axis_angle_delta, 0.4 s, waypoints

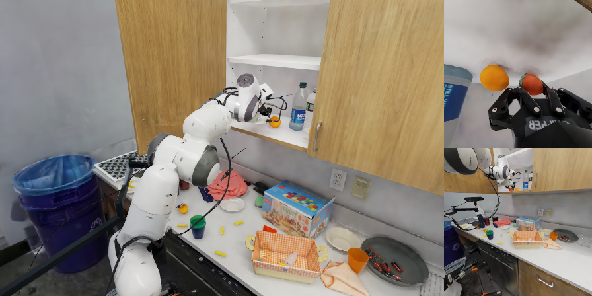R 747 384 549, 62 45 -65, -59 81 -1, 49. Camera -51 -567 938, 47 78 -42, 86 -52 0

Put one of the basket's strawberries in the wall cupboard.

position: -0.1 -0.1 -0.2; rotation: -0.14 0.97 -0.21 0.3; gripper: 1.0
